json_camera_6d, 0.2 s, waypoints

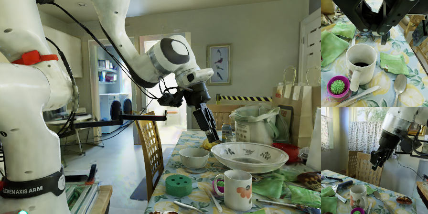R 160 95 602, 32 93 -20, -43 -4 -90, 40. Camera 375, -3 -100 -9
{"arm": {"position": [0.160, 0.095, 0.602], "rotation": [0.842, -0.375, -0.388, -0.432, -0.039, -0.901], "gripper": 0.040}}

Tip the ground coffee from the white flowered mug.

{"arm": {"position": [0.194, 0.125, 0.625], "rotation": [0.807, -0.393, -0.440, -0.477, 0.003, -0.879], "gripper": 0.040}}
